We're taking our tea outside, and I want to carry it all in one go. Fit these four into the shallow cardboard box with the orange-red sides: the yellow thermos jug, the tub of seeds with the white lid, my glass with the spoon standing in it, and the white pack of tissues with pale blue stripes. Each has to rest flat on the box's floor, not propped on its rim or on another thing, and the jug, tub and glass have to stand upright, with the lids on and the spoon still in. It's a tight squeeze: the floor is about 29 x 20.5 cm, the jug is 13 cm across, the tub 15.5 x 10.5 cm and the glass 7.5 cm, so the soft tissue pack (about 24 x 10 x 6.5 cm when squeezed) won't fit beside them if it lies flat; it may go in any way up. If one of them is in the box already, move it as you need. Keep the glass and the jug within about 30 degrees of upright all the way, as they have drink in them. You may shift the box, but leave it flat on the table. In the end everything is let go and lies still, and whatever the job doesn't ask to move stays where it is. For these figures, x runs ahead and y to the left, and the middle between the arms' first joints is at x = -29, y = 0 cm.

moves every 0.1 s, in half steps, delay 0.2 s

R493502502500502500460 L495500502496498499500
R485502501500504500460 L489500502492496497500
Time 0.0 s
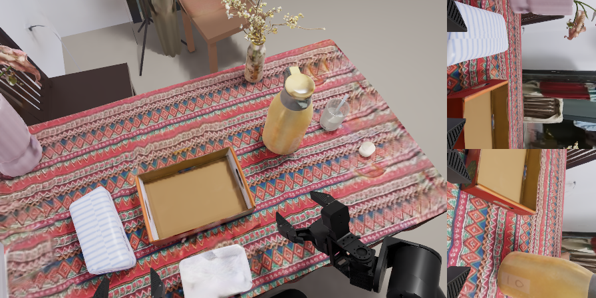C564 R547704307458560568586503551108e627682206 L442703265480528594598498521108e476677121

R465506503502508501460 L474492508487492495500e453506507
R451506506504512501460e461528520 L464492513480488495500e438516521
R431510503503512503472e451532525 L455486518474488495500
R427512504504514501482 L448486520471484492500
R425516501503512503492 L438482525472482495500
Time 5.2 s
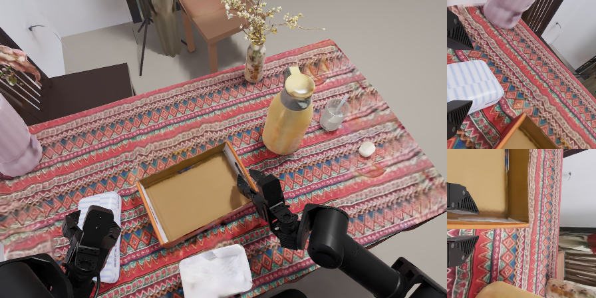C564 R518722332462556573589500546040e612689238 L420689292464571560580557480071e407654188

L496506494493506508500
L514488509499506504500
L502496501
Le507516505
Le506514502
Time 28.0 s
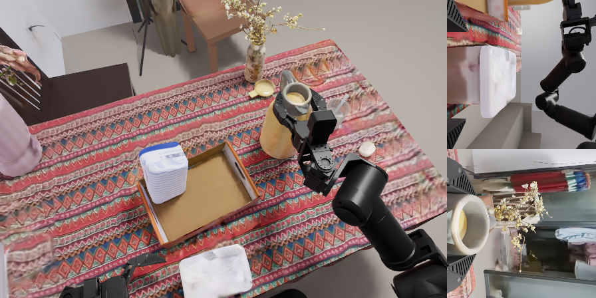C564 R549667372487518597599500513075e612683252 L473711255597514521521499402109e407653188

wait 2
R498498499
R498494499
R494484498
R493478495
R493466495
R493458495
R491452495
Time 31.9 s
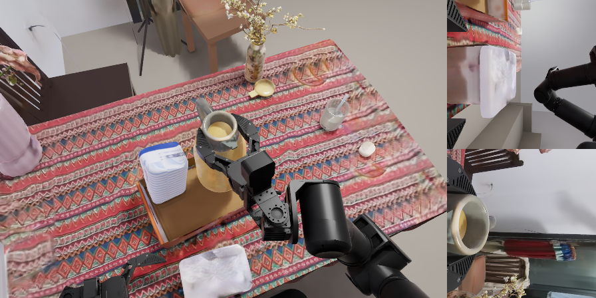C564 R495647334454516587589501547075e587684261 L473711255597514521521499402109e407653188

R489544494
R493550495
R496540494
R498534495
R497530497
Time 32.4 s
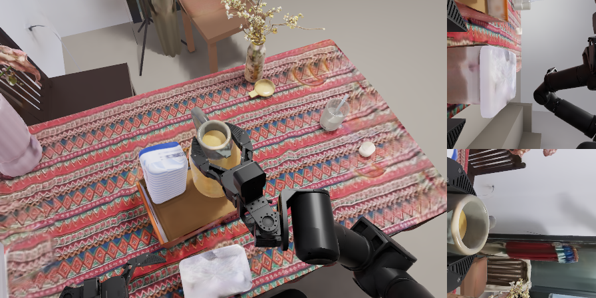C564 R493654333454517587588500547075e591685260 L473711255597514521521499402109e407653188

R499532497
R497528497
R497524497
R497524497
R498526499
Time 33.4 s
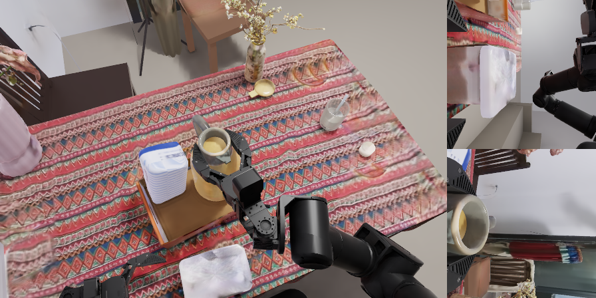C564 R493660333453517587588500547075e594686257 L473711255597514521521499402109e407653188

R499510497
R499510497
R499506497
R498504499
R498504499
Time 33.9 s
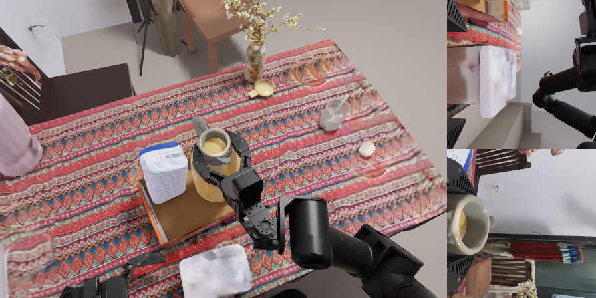C564 R493661332453518587588500547075e595686257 L473711255597514521521499402109e407653188

hold
hold
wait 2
R499502502 L508502503
R500504506 L516502503
R498508516 L532504507
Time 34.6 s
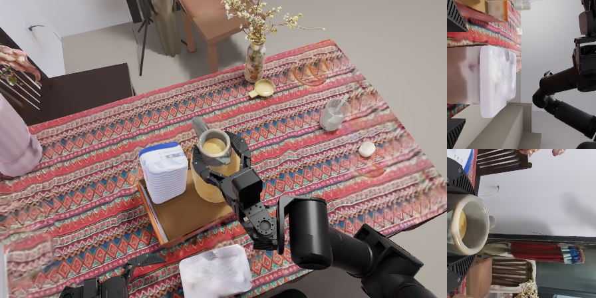C564 R493662332453518587588500548075e595686257 L473711255597514521522500402109e407653188

R500510525 L544506509
R502512530 L548506508
R504508531 L546506508
R502508530 L544506507
R502506530 L543504504
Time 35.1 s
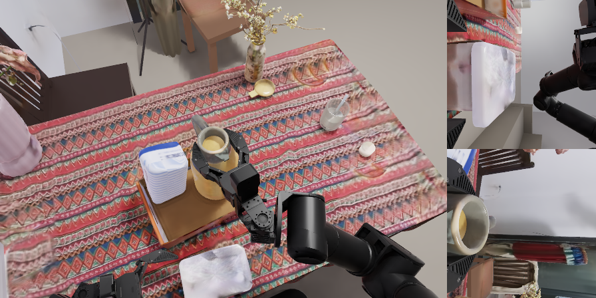C564 R492666337453519586588500548075e595686257 L483713258597515522522500402109e408655191

R504506525 L539500505500500494500
R504506518 L535498504501500490500
R502502511 L520500503500500494500
R502502505 L513498505502500494500
R501502503 L515496505503500492500e513522500
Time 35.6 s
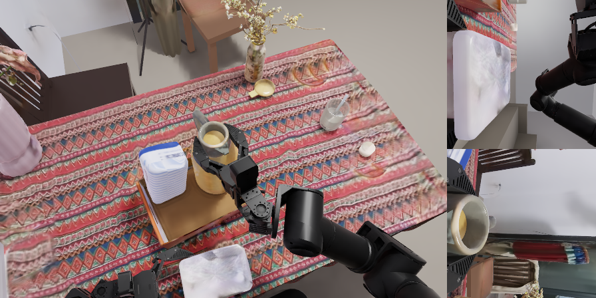C564 R492669342453519586588500548075e596685258 L492713259597510521522499402109e410658194

R501504503 L518496504501500490500e513524500
R503502503 L508498503
R504504501 L508498503501500496500
R504504501 L509496503502500494500
R502506501 L511496504
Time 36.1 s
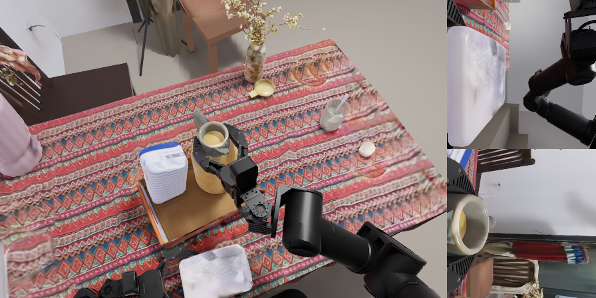C564 R492669342453518587588500548075e596685257 L495713260598504521521499402109e413662195

R502506501 L508498503501500496500
R502506501 L508496503
R502506501 L504498501
R502506501
R502506501
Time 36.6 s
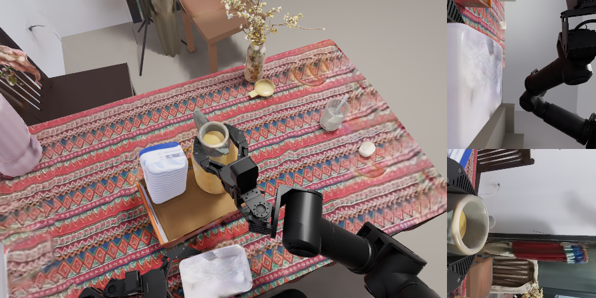C564 R492669342453517587588500548075e596685257 L497712260598501521521499402109e414664196

R502506501
R502506501
R502504501
R502504501
R502504501
R500504500498500499525 L500500500500500500472
R500504500500500500525 L500500500500500500472
R500506500501498498523 L500500500500500500475
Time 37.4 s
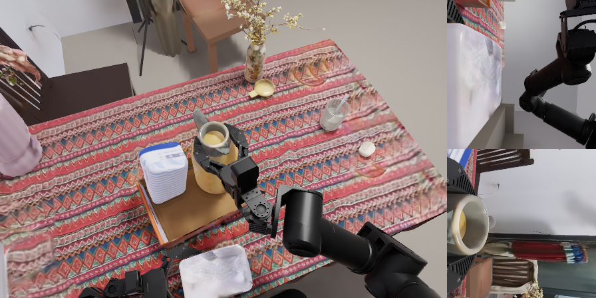C564 R492669342453517587588501547076e596685257 L497712260598501521521499402106e414664196

R497516497497498497511 L500500500500500500476
R498514495 L500500500500500500476
R497508497
R498506499
hold
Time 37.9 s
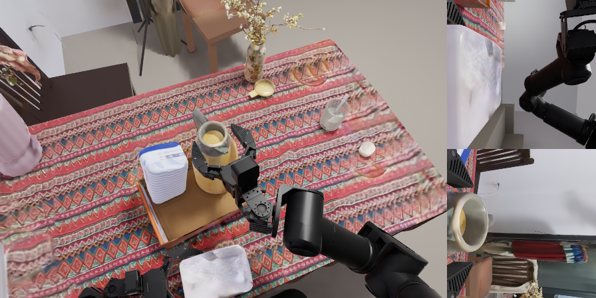C564 R493669342453517587588500547099e597685257 L497712260598501521521499402105e414663196

R503500492 L500490500
R507498486 L499480502
R518494468 L498454506
R526492456 L495428513
R534488446 L494410517
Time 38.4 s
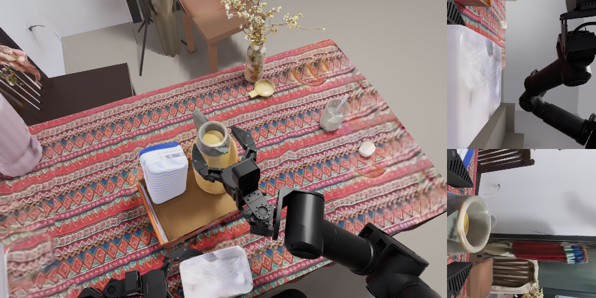C564 R494669339453518587588500548099e599686256 L497709260598502521521498402105e412660195

R540488440 L494406517
R553494457498502499500 L484420533503494497490
R563502478494504498500 L477436547505490498490e490480486
R580510513493508495460 L464460568504486499490e499496497
R591512538491510495460 L457474580505482498490
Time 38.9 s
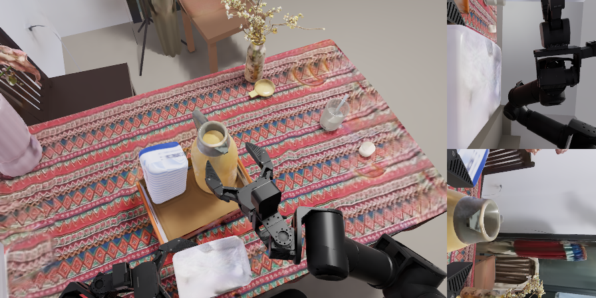C564 R505667328454520587588501547099e609685250 L493693265597502524524498403105e407652192

R603518557491512495460 L450488588503480499490
R605516562491512495462e553480482 L450490588503480499490
R603524568489512494476e541482485 L450488588504480499490
R598526570489512494486 L451486587504482499490
R582536580489512494495 L456486578504486499490
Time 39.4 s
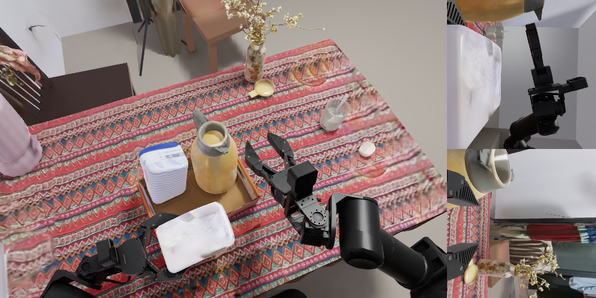C564 R528672340462529588592502540045e620681248 L482692285592502539539498408105e408653195

R566542584491512495500 L461488569504488499490e515518522
R544552592491512497500 L470488555504494499490e514518520
R529556599491510497500 L476490545
R516562601491510497500 L484490533
R514560600491510497500 L488488523
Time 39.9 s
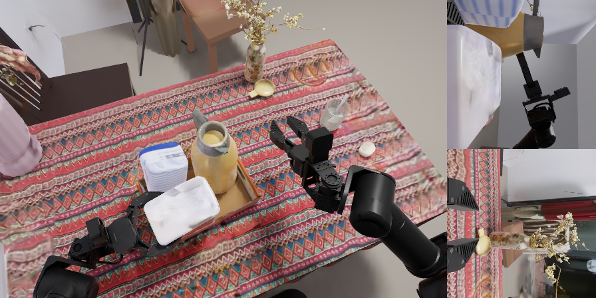C564 R542684361471539587595501531040e621678252 L474692299589502545545498411105e411656200

R511562597491508497500 L493488514
R512558598492508497500 L496486511
R508554587492508497500 L497484509
R503550577494506498500 L497484508
R496544566 L497484508
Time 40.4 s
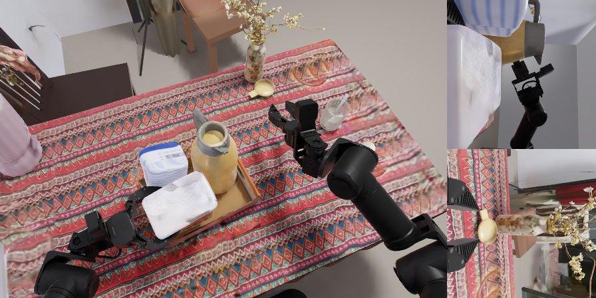C564 R546701385479547586597500523040e610677262 L473693301589502545545498411105e413657203

R496544560498504499500 L498488506
R494536549 L499490504
R492528542 L499494504
R496518528498500499500
R498512518
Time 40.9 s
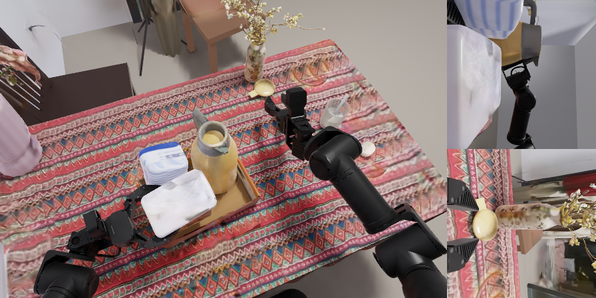C564 R544711399481548586598500521040e601675270 L473691302589501546546499411105e413657203

R497502509
hold
hold
hold
hold
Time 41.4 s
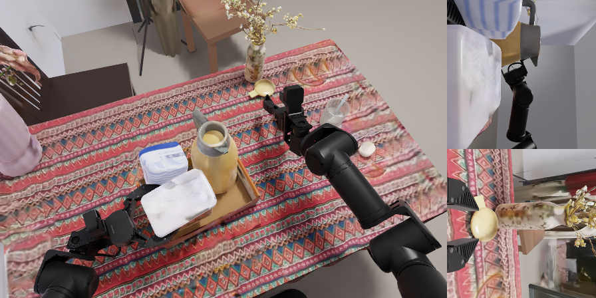C564 R544713401481549585598500521040e597674272 L473691302589500546546499411105e413658203

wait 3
R496502501 L496502499
R491504501 L494504498
R480512502 L492512497501498498490
R474516502500496500500 L493520495
R468522501500494500500 L496532494
R470522502500496500500 L499536497
R466522501499496502500 L499538496
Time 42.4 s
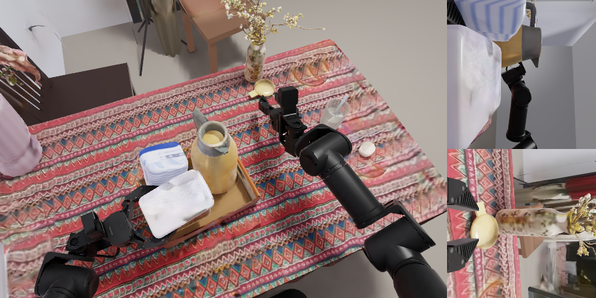C564 R539716402480548585597500523040e594674272 L471693302589499547547500411105e414660204

R465520503502494501500 L500542494
R469522504 L497558490
R473522503500496500500 L493568489492498504490
R482512502 L489566488490498505490
R493508508 L488570487487498506490
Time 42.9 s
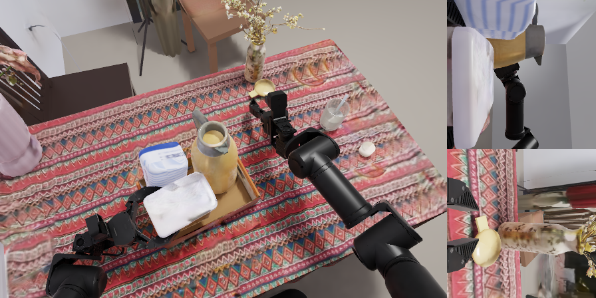C564 R531721402476548585596500528040e589674273 L473696302589494545546503411105e418664206

R500500500 L500500500500500500490
R500500500 L500500500
L499490497
R503502503 L501496498
hold
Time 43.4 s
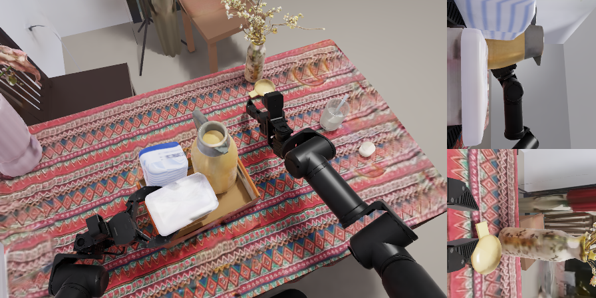C564 R530722403476548584596500528040e587674274 L472695303589494546546504411105e419664207

L503504499
L503504499
L503504499
L503504499
hold
R497502501500500500460 L501500498
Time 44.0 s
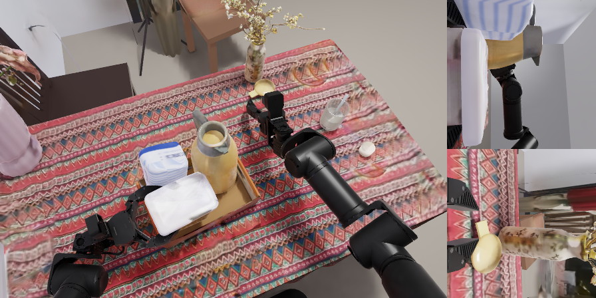C564 R530722403476548584596500528040e586673274 L472695303589494546546503411105e419664206

R496502501500500500460 L501494496
R489506502500498500469 L498482495
R483510505500498500488 L498472495
R481512506 L500460494
R481512506500498500500 L503452491
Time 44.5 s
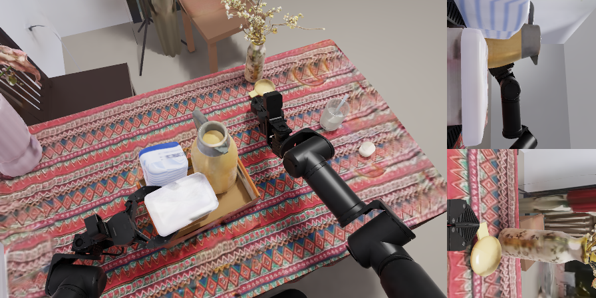C564 R528723404475547584596500529000e584673275 L472692302589494546546503411105e416662204

R483512507 L512458477
R487512508500498500500 L521468465
R488510509 L532486445
R494508511 L537494437499502497490
R495504507 L527498452
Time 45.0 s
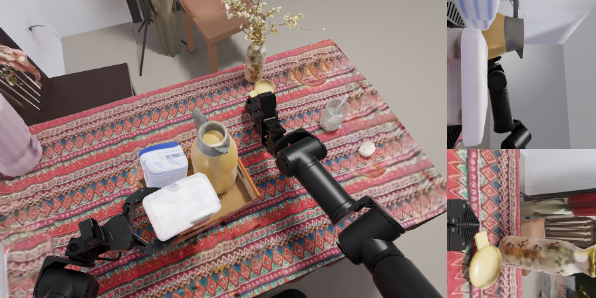C564 R524726406473547584595500530000e579671276 L475684295589494546546504411105e410656197

R495504507 L528502450
R497506509 L532502444e491502454
R497506508 L529504449e494506462
R497504508 L527498452499502497490
R497504508 L529496447
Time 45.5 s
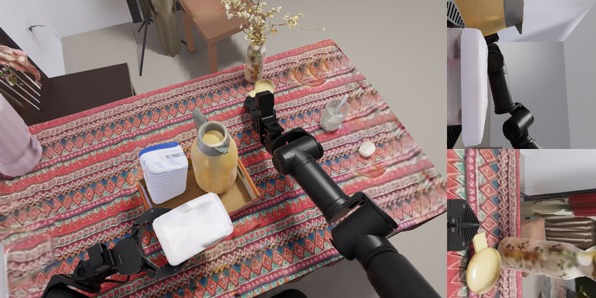C564 R523727408473547584595500530000e574668278 L482684283589494545545503411105e407654189

R498504506 L528500450
R497504508 L528508450
R497506509 L532512445499502497490
R497504508 L528532450
R500502506 L518546468
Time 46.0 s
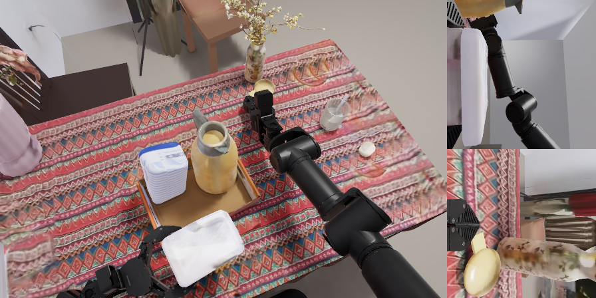C564 R523729410473547584595500530000e569663280 L490685270589494544545503411105e406655182

R501500504 L508560482
L505566485e522544499
L504568489e523544500
L501560492
L500536494
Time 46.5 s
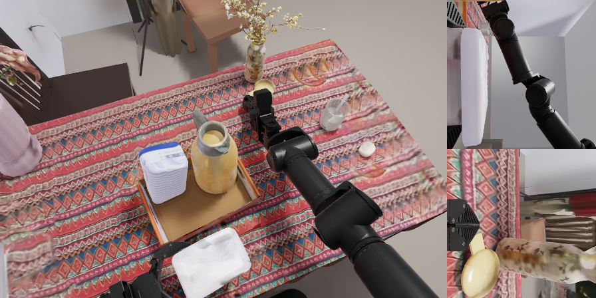C564 R523729410473547584595500530000e563658282 L493699265590494544544502410105e410661182

L500526494
L501524496
L499526496497500501490
L494520494
L490522492494500504490
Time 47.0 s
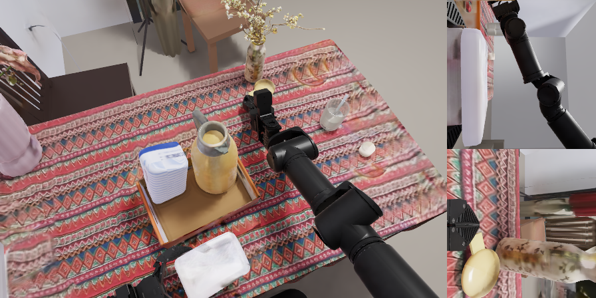C564 R523729410473547584595500530000e563658282 L493706265590494544544502410105e413666183

L488526492494500506490
L494520492
L494520492
L493524491494500504490
L494524494494500504490
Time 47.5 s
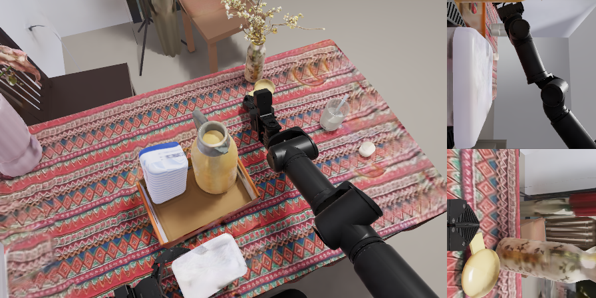C564 R523729410473547584595500530000e563658282 L491708264590496544544501410105e413666183

L494524494494500504490
L493524491494500504490
L493522491494500504490
L494522492494500504490
L496518492
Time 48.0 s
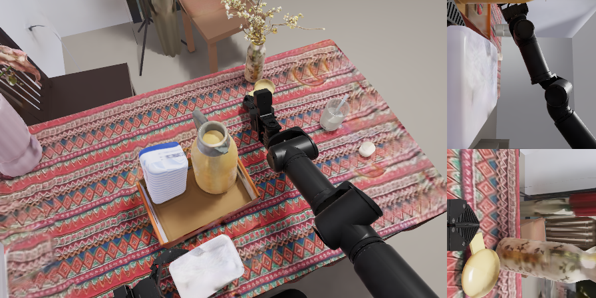C564 R523729410473547584595500530000e563658282 L490711264590498544544500410105e412666183

L498516493
L498514493
L498514493
L498514495
L498514495
L498514495
L498514495
R504500499 L498510495
R508498501 L498506495
R521500501 L498490495
R527500503500502500500 L499472497
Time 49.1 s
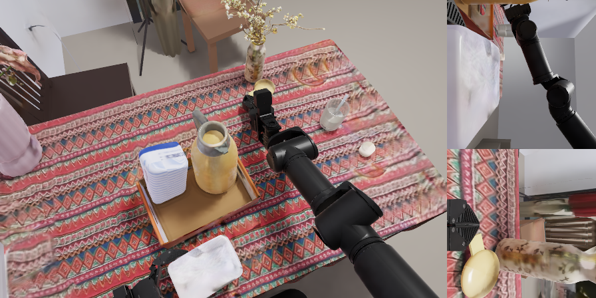C564 R523728410473547584595501530000e565659282 L489711263590500544544500410105e411664182

R527502503 L501450503
R525500507500504500500 L503428510503498497490
R529502508 L502420511505498498490
R527500507500506500500 L500418513
R524496510 L492428529
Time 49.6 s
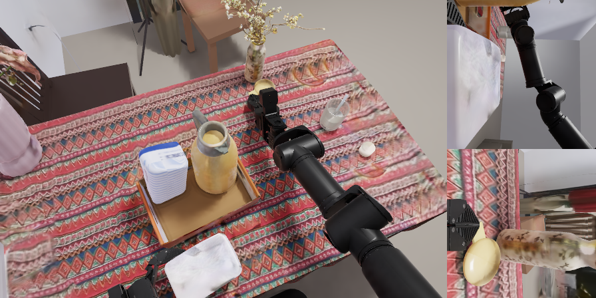C564 R527729411474547584596501529000e570663281 L488704263589503545545498411105e408659179

R520500509 L487440542505498498490
R520500509500504500500 L480462557
R516498508 L475474565
R509496505 L481484555e510518525
R509498503 L478484556e512520525
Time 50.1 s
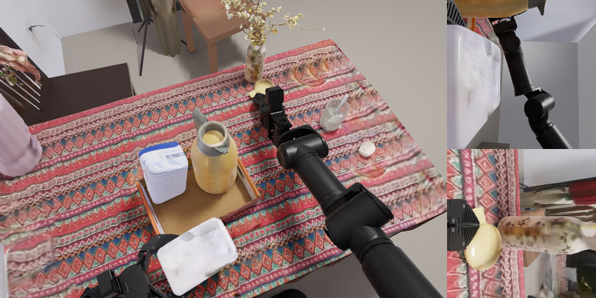C564 R533729413477547585597501525000e570661282 L484693274589502546546497411105e406654180

R511498504 L476488562
R514502503 L478486556
R514502503500504500500 L478486558
R516500502 L473486565
R510500501e513504500 L479484554
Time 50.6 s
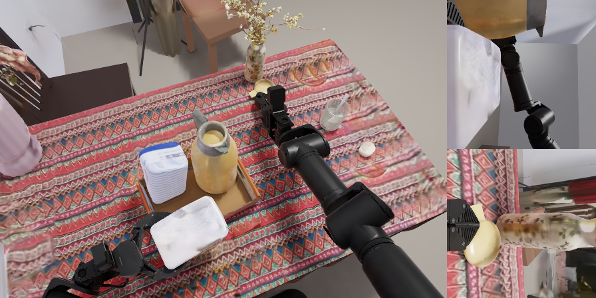C564 R534728414478547585597501525000e570661282 L480693285589502546546498411105e409658187

R512500502 L481486548
R516500503 L483490549
R518498504501502498500 L483488549
R516502502 L485486542
R516502502 L490488528
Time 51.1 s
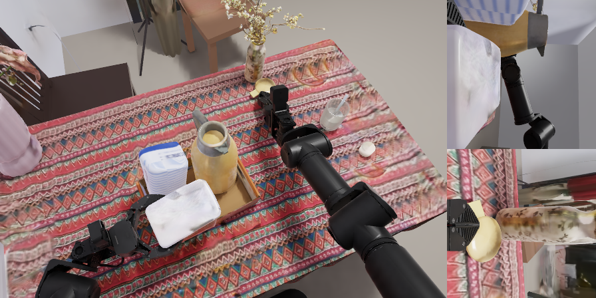C564 R537728414479547586597501523000e572662282 L474694298589502546546498411105e413661196

R518502502500504500500 L495486521e511512512
R518502502 L495486513e509510505
R514502503 L499486508
R516500503 L501488504
R517500506 L501488503
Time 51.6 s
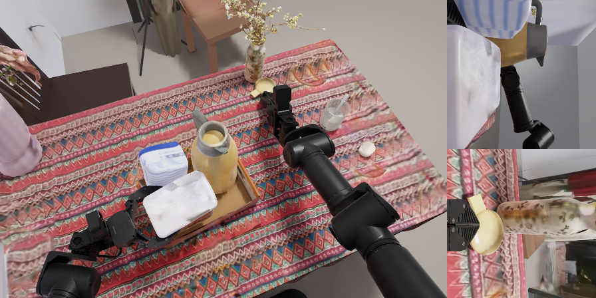C564 R540728415480547586598501522000e574663282 L473694302589502546546498411105e415663200

R515498501500502500500 L501488503
R511498493 L501488503
R507498487 L501490503
R507500486 L502492501
R505498485 L502496501
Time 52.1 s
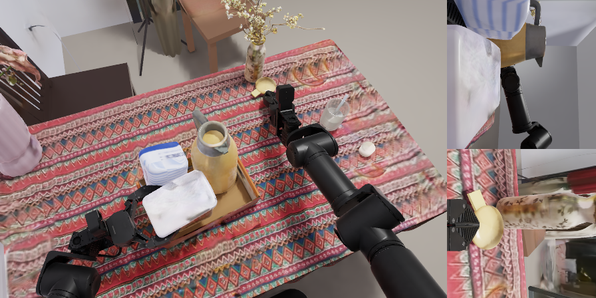C564 R542728414481547586598501521000e578665281 L473693302589502546546499411105e415663200

R503498491
R503500491e524504498
R504498489e527504497
R505498491
R502502494
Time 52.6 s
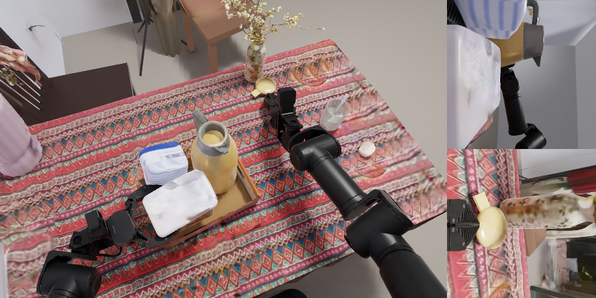C564 R543727411481547586598501521000e584668279 L473692302589501546546499411105e415663200

R503504499
hold
hold
hold
hold
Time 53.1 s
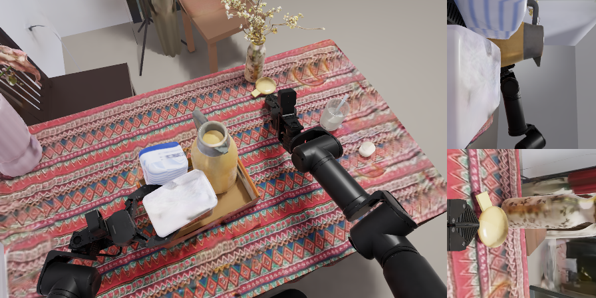C564 R543727411481547586598501521000e585668278 L473692302589501546546499411105e415663200

R494498500498500499524
R487500500498498499524 L498500499501500498490
R484500498500498500520
R482504496500498500508 L500502500501500498490
R488504498
R487502500 L500500500501502496490
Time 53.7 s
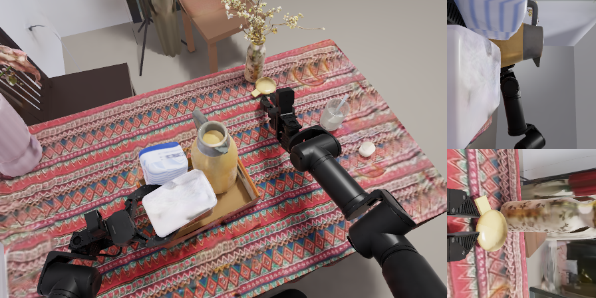C564 R541727410480548586598501522022e584668279 L473692302589500546546499411105e415663200

R487500500500498500500 L498500499
R482502498
R484502498500498500500 L497502501501500498490
R482502498 L497502501503500497490
R484502498500496500500
